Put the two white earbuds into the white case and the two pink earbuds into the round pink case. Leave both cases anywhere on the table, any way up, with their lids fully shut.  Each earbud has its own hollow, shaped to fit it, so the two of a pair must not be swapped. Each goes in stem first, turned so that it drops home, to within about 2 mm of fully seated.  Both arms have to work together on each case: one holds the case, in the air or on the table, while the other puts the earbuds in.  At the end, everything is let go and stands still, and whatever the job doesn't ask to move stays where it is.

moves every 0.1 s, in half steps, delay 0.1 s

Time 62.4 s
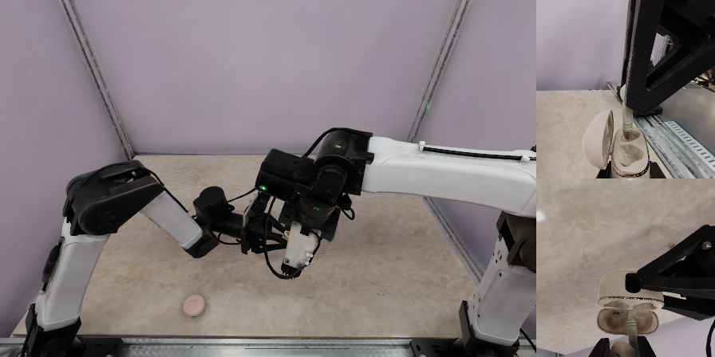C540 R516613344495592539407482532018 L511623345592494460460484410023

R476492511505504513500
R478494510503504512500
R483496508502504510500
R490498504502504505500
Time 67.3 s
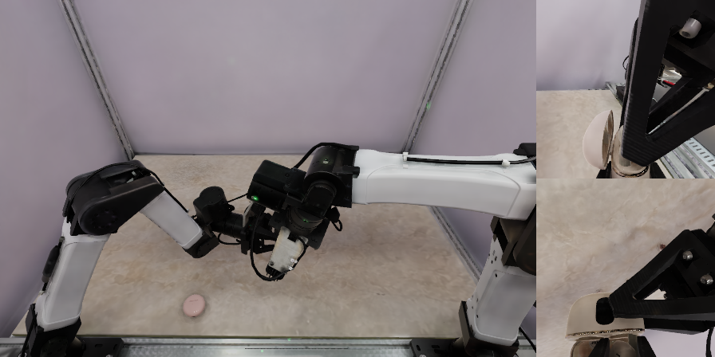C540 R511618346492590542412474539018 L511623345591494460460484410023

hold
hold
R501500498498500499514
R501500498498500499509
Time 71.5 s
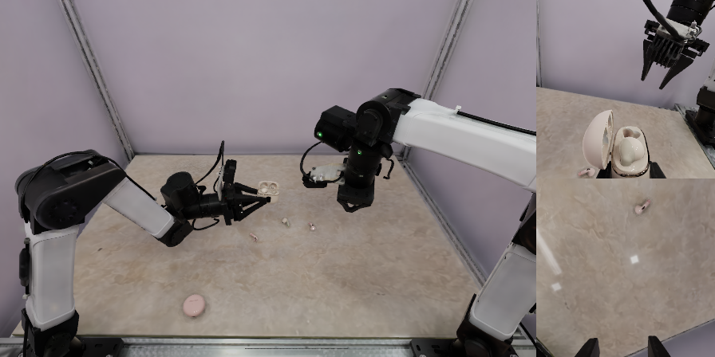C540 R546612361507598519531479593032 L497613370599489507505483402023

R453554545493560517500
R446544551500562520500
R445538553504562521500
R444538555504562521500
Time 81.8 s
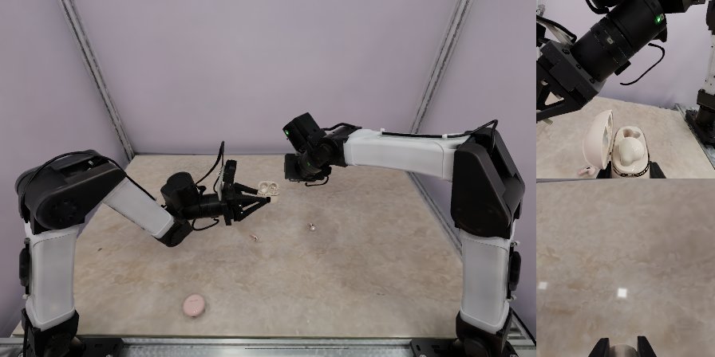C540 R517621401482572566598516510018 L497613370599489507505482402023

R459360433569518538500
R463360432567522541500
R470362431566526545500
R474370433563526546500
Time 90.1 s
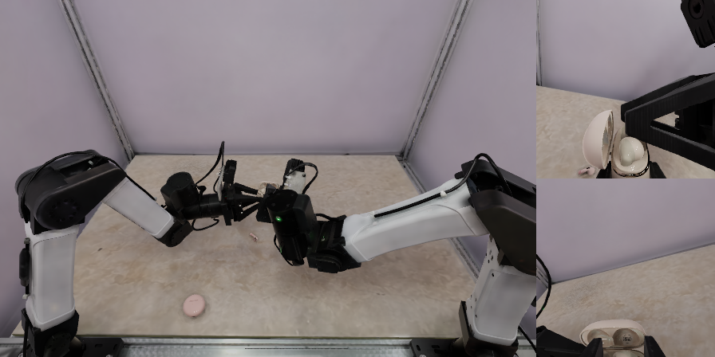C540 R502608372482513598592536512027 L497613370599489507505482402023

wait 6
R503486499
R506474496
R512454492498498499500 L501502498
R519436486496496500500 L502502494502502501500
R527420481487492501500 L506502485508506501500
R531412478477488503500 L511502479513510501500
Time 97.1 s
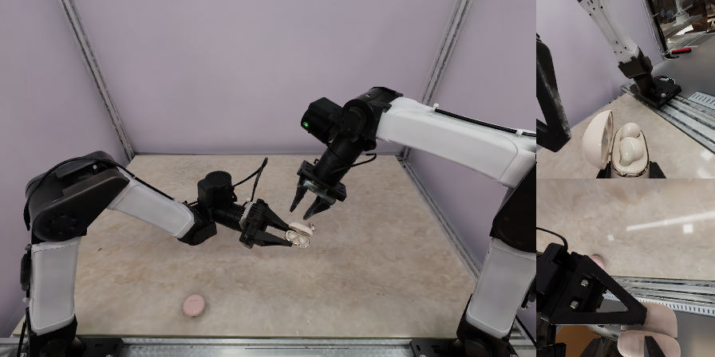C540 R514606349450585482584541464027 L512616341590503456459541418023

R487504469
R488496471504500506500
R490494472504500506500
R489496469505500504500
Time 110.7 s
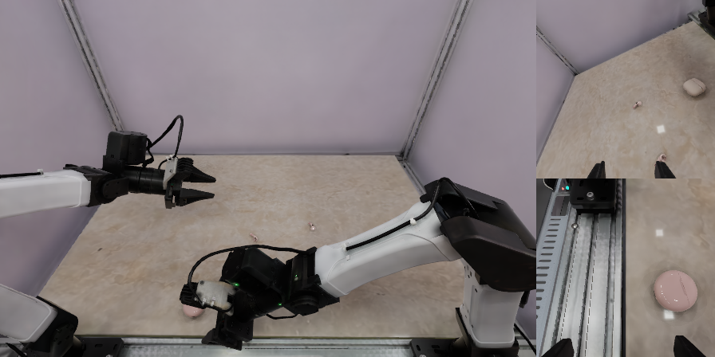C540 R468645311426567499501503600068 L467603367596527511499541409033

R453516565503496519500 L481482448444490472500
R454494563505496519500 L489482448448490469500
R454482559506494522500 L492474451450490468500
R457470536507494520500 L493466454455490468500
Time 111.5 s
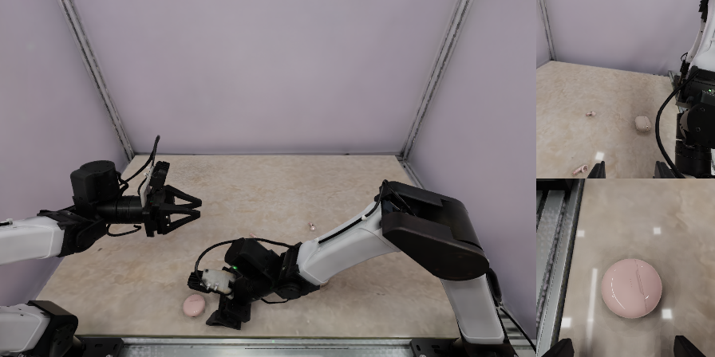C540 R465656323425567499501503600068 L462603350599510511512486402033

R470466505505496515500 L494468463457482469500
R470468505505496513500 L493468465455480468500
R474470504503496512500 L493472471457480469500
R481478503503498508500 L492476488467482475500
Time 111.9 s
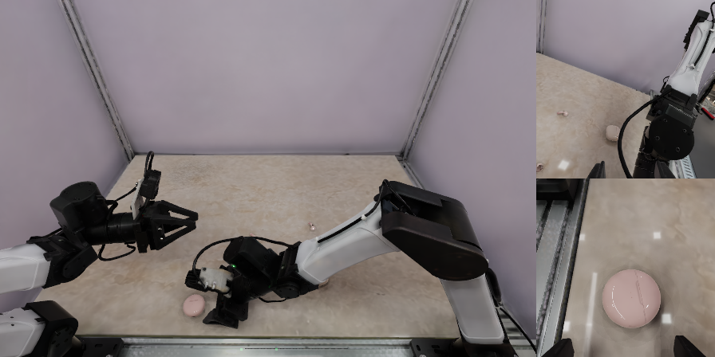C540 R463654324423564499500502600068 L462601341599500513512463408033

R493490501 L491478496470482479500
L491480501475482481500
L493484495477484482500
L493484495481484483500
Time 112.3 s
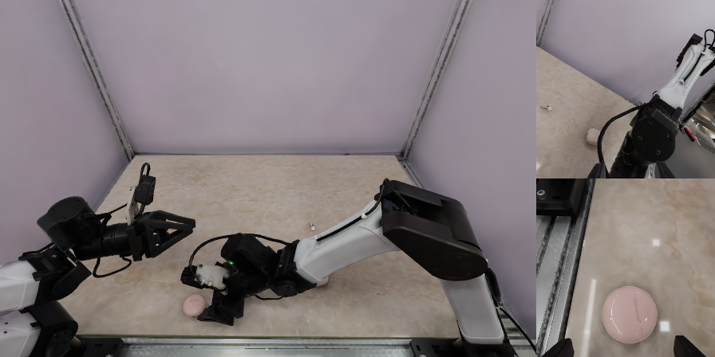C540 R461652324421562499499501600068 L462600337598494517512447416033

L494486504488484488500
L491486505488484488500
L491492505487486490500
L493500501482486490500
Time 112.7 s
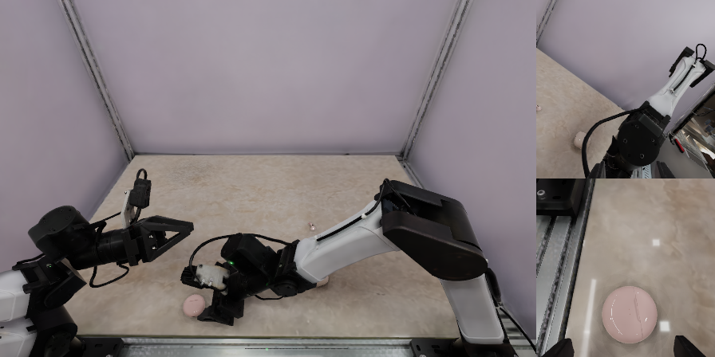C540 R461652324421562499499501600068 L462598334597490520510441420033

L494502504485488494500
L495502511491488496500
L493500517494488498500
L496500516498488499500
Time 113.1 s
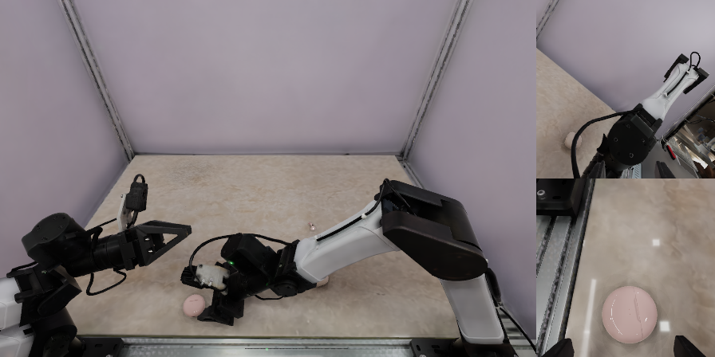C540 R461652324421562499499501600068 L461598333597487522509436424033

L496502514498490499500
L496502514500492500500
L495500511500494500500
L497498507
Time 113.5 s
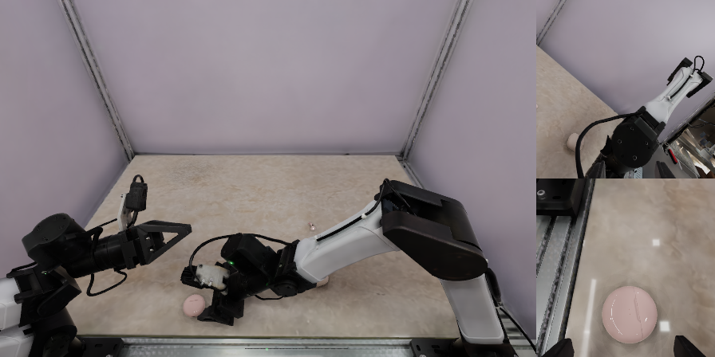C540 R461652324421562499499501600068 L461598334596487525511435425033

L498498506
L498498504
hold
hold
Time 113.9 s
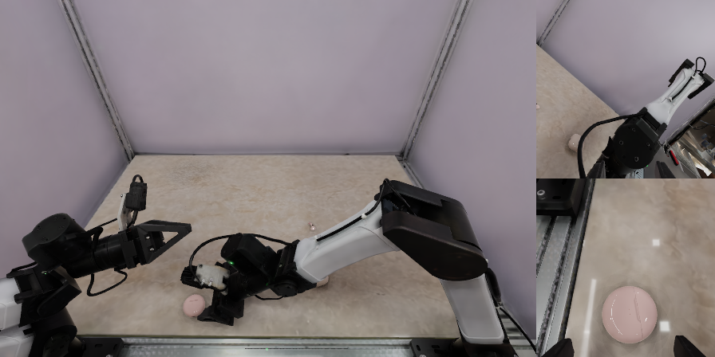C540 R461652324421562499499501600068 L461598334596487526511435425033

R495508502
R488514503498504499500
R480522507497506501500
R475526509497508501500
R478518506498506504500
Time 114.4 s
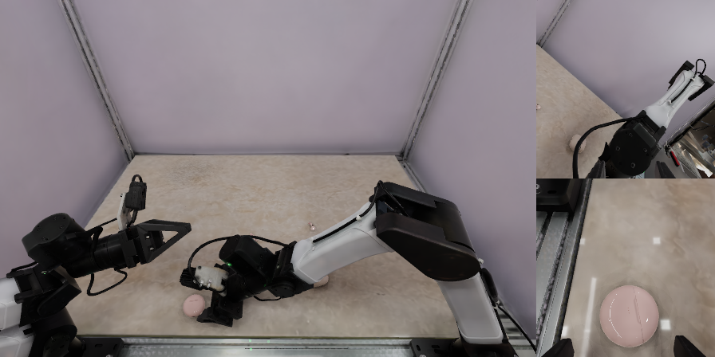C540 R460655324422563498500502600068 L461598334596487526512435425033

R474508504500506506500
R472500505501504509500
R467494506501504509500
R470494505501504509500
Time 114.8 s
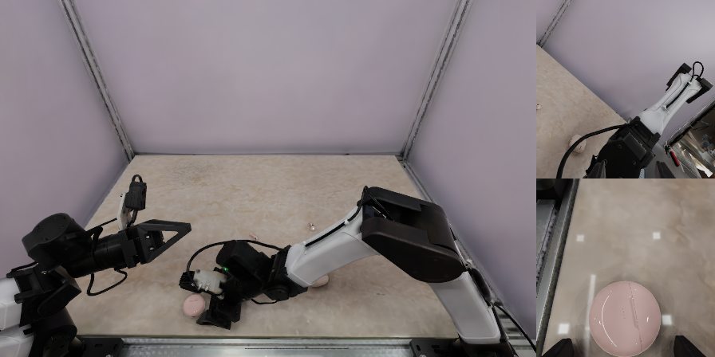C540 R459659325424564499501503600068 L461598334596487526512435425033

R472496504501504509500
R473498502501504507500
R471500501501502507500
R475498498501502507500
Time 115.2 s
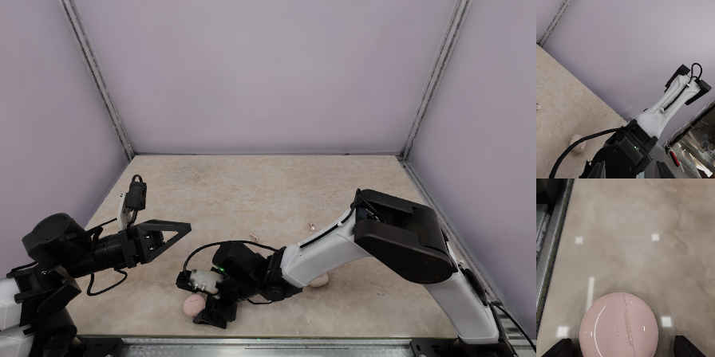C540 R456660326423564500502503600068 L461598334596487526512435425033

R483498495500502506500
R490498493
R490498493
R490498493
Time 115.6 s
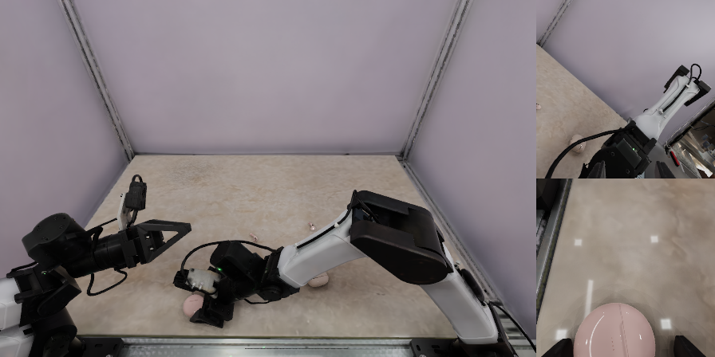C540 R455660326422563501503503600068 L461598334596487526512435425033

R490498493
R492498494
R494498493
R495498496
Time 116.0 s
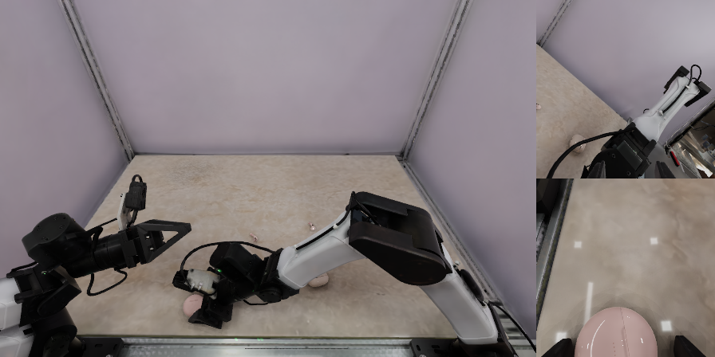C540 R454660326421562501503503600068 L461598334596487526512435425033

hold
hold
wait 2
R500496500500500500494
R499496497501500498494
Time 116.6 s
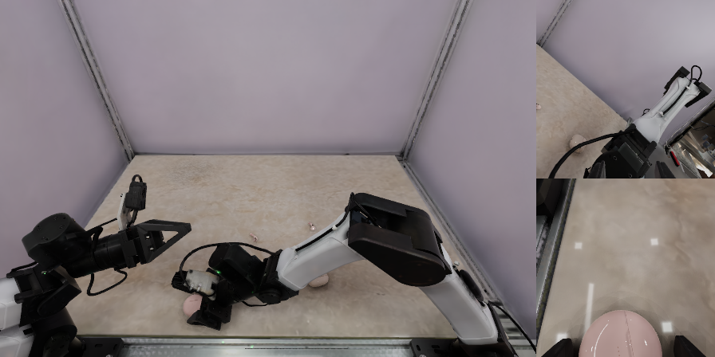C540 R454660325421561501504503600067 L461598334596487526512435425033

R499496497501500498488
R501496498501500498488
R503500499501500498488
R504502500501500498488
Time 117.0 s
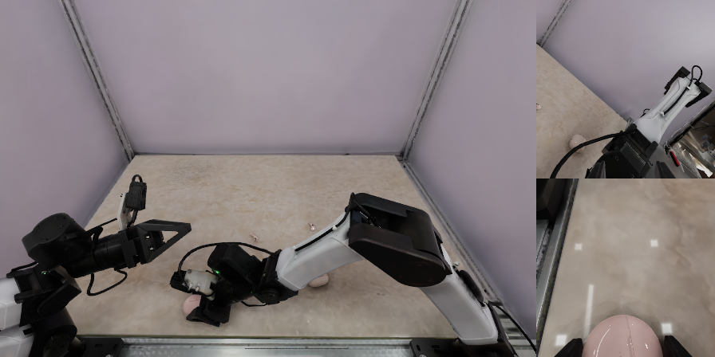C540 R453659325421561501503503600052 L461598334596487526512435425033

R504502500501500498488
R504502500501500498488
R504502500499500497494
R504502500501500498494
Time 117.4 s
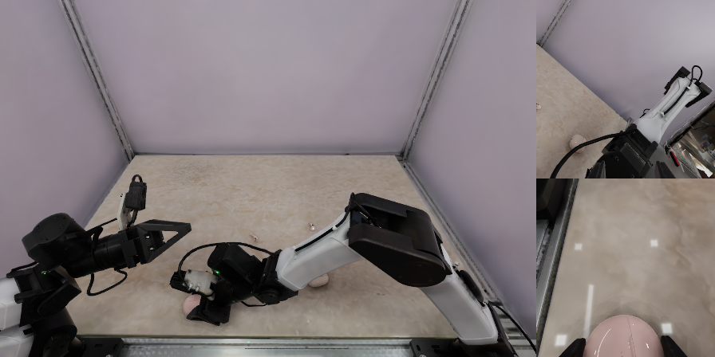C540 R453659325421561501503503600049 L461598334596487526512435425033

R504502500501500498494
R504502500501500498504
R504502500
R504502500
R504502500
R504488500 L500500500500500500505
R504474500 L500500500500500500505
R509456493
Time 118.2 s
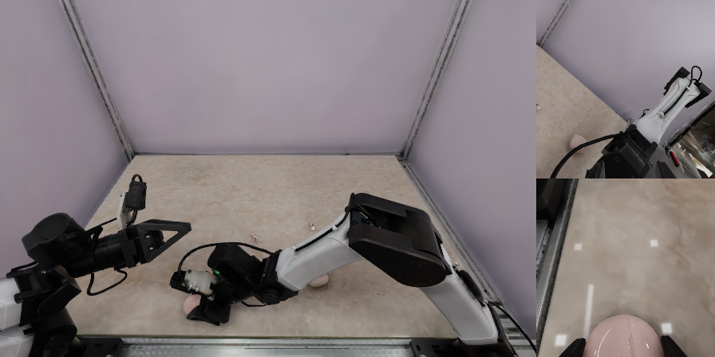C540 R453659325421561501504503600049 L461598334596487526512435425035

R514438487
R530426469
R542416453505498509500
R534432460504498510500
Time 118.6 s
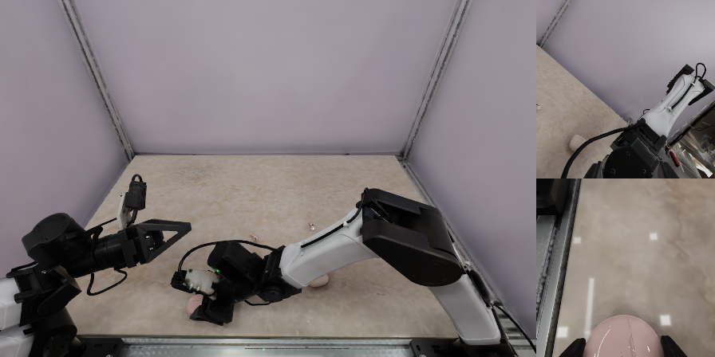C540 R457656323424565502504502600049 L461598334596487526512435425037

R539432475512498514500
R542430494519498517500
R544436503520500515500
R538412514529498523500
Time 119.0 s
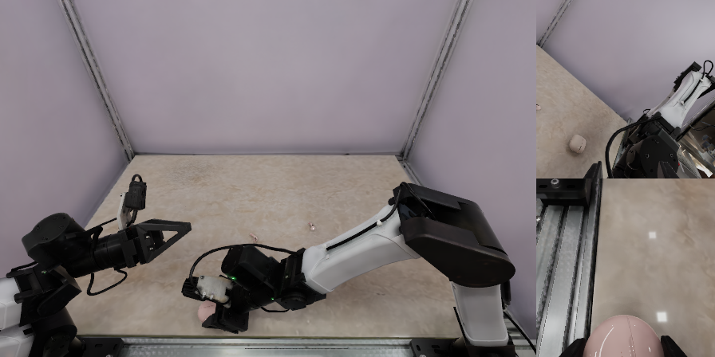C540 R466651318425566503503498600049 L461598334596487526512435425037

R527394522535496530500
R532398527538494529500
R534394534540494530500 L497500503
R535392541542494529500 L495498507
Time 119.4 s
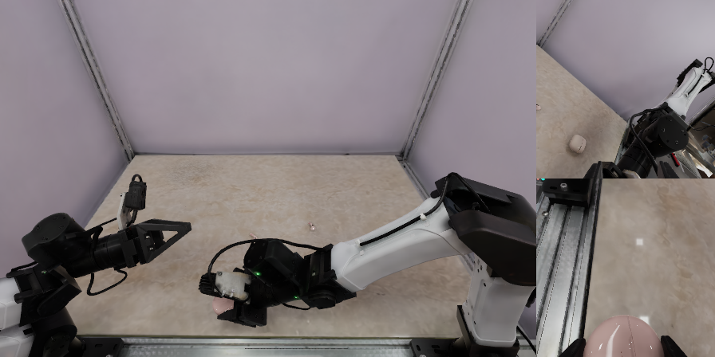C540 R474642319421561510501485599049 L461598334596487526512435425037

R534400543540496528500 L493496506
R535400556543498527500 L503500508500498500500
R531402561543496527500 L513504510498498499500
R529408560541496526500 L517508511498496499500
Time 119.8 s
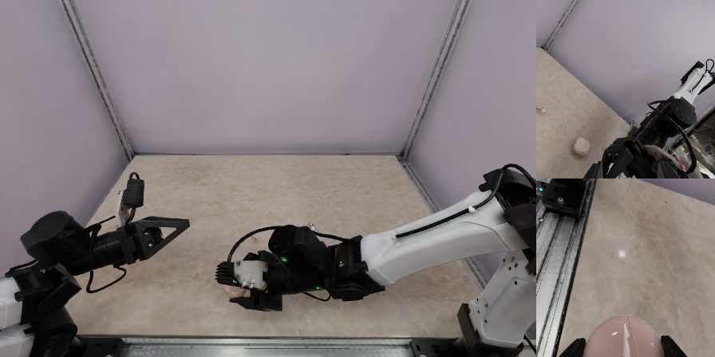C540 R481631324417553517500469595049 L460598336595488528514435425037

R529408564541496526500 L534516508498490499500
R527406564543494527500 L546518500502486496500
R524408562542492524500 L552518496504482495500
R519410553540490523500 L549518503505476493500
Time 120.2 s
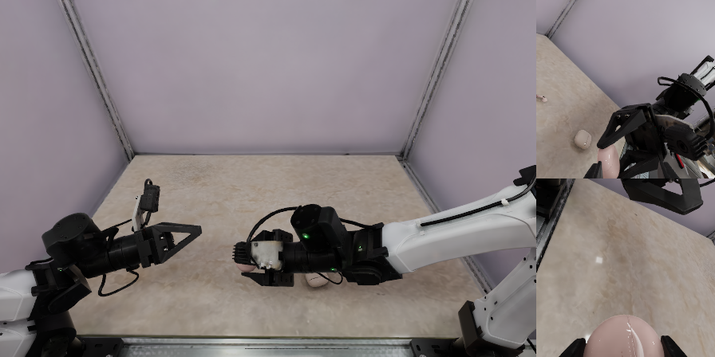C540 R487622334414544526503453588049 L466604336596493529516431429037

R511416540536490524500 L537506509508474492500
R507426529532488522500 L529492508511476489500
R506434522528490521500 L522480509512478488500
R504444517523490518500 L516472509513482486500
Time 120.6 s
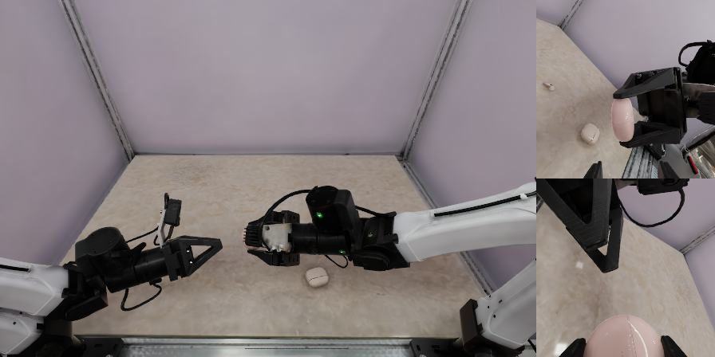C540 R489614341412536530504442581049 L475611335594499535524430432037

R499448508519492517500 L513466510510486487500
R494452504515492517500 L511464509510490487500
R493454501513494516500 L515468506509494489500
R492452503513494516500 L516476503506496492500
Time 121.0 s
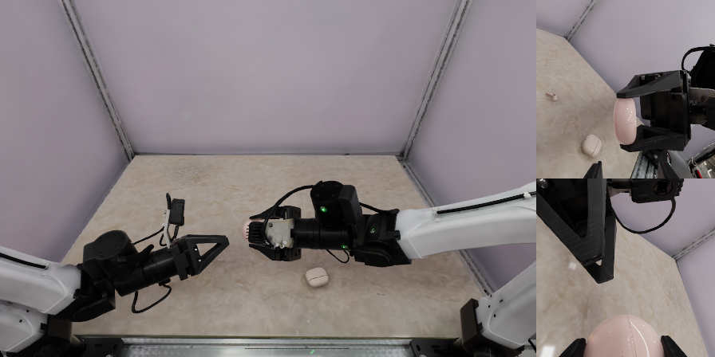C540 R490612342411533530503437578049 L477610337591495541527431432037

R490450504514496519500 L517480501505498493500
R489448506514496519500 L516478498505498493500
R490448504512496518500 L512480498505498493500
R491452505510496517500 L507486494504500495500
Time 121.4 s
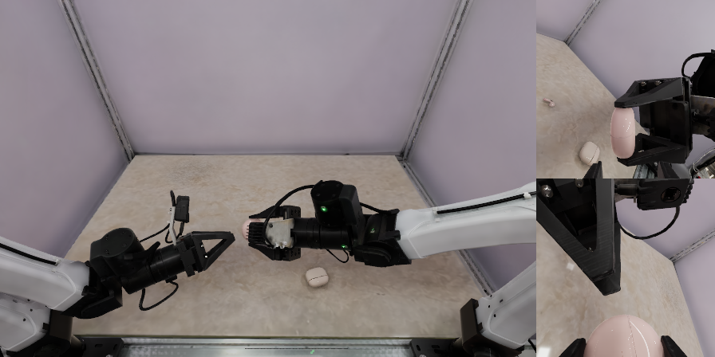C540 R490612342410532530503436576049 L480609338591494542527431432037

R491454505510496517500 L502488494504500495500
R491454505510496517500 L500488494504500495500
R490454504508496517500 L500486494504500495500
R491458505506496516500 L500486494504500495500
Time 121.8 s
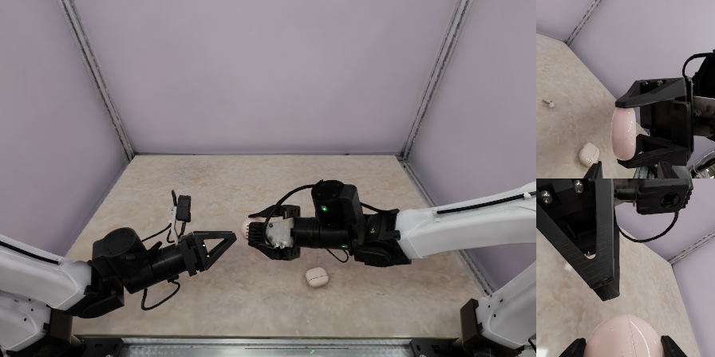C540 R489611342410531530503434575049 L481609338590494542527431432037

R494466504505498513500 L500488494504500495500
R496472505504498510500 L499490497
R497480503504500506500 L498494499
R497488501
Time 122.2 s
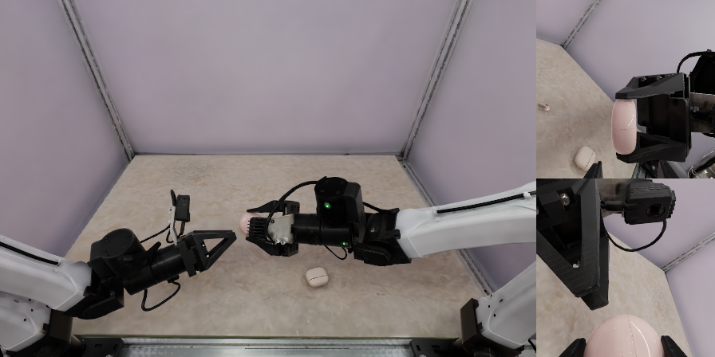C540 R488607343408525529505433574049 L481607338590491542526432431037

R500494500
R500494500 L500506500
L500506500
L500506500
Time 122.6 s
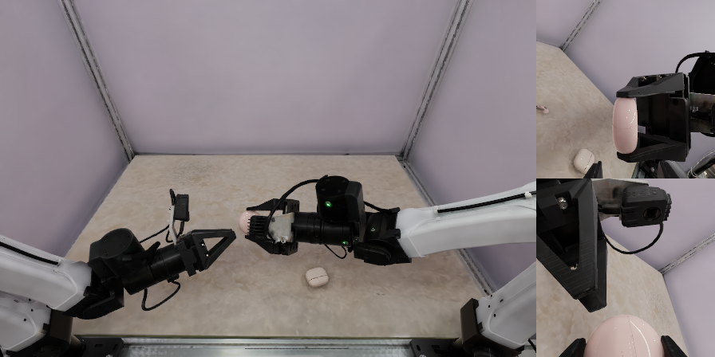C540 R488606343407524529506432573049 L481606338590491542525432431037

L500506500
R500508500 L500506500
R500508500 L500504500
R500508500
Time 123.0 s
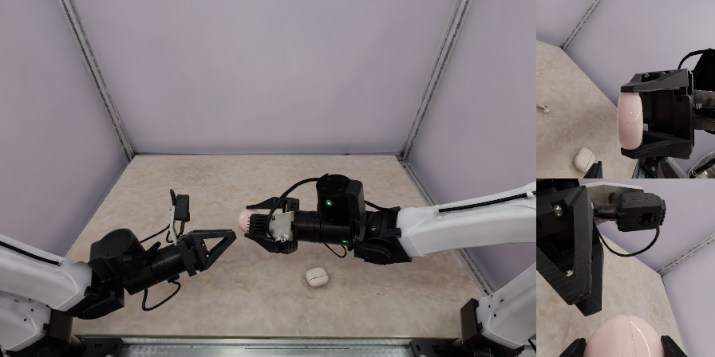C540 R488605343407523530507432573049 L481607338590491542525432431037

R502508501
R502508501
R502508501 L507500505502502501500
R500508500 L516496509
R500506500 L524494515503504499500
R500506500 L531488515
R500504500 L527484514504504495500
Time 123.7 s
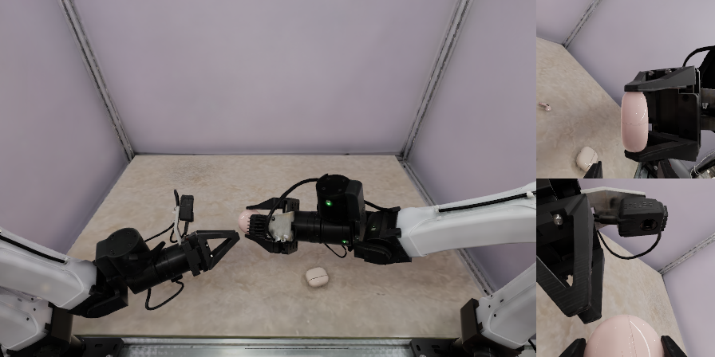C540 R488605343407524529506432573049 L483608339590493542527432431037

L521482511504504495500
L519480510504504495500
L519480510504504495500
L520484509
